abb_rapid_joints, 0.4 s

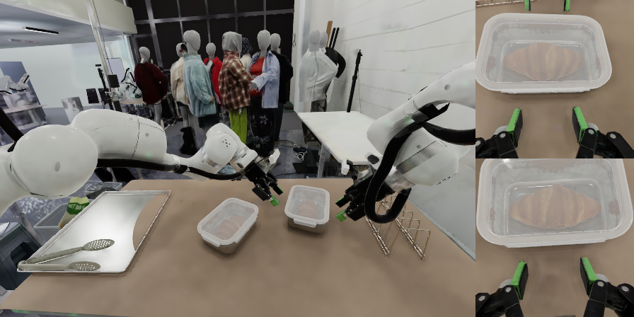R joints 16 -1 -18 -142 59 137 -116, 504 -329 52, 21 57 -79, 93 -36 -1, 62. L joints -9 53 -37 -73 -19 127 90, 578 -142 54, -26 -65 -71, -93 36 1, 61. Camera -42 -42 504, 91 6 -42, 4 -100 -5
T_ROB_R: MoveAbsJ [16.0,-1.1,-18.4,-141.5,58.5,137.3,-115.6], vmax, fine, tool0;
T_ROB_R: g_MoveTo 62.4;
T_ROB_L: MoveAbsJ [-9.4,53.4,-37.2,-72.5,-18.9,126.8,90.0], vmax, fine, tool0;
T_ROB_L: g_MoveTo 61.4;

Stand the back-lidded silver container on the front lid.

T_ROB_R: MoveAbsJ [17.7,4.8,-16.4,-139.6,65.7,140.2,-119.9], vmax, fine, tool0;
T_ROB_R: g_MoveTo 62.2;
T_ROB_L: MoveAbsJ [-13.1,57.6,-36.4,-69.8,-18.3,129.8,89.8], vmax, fine, tool0;
T_ROB_L: g_MoveTo 61.7;
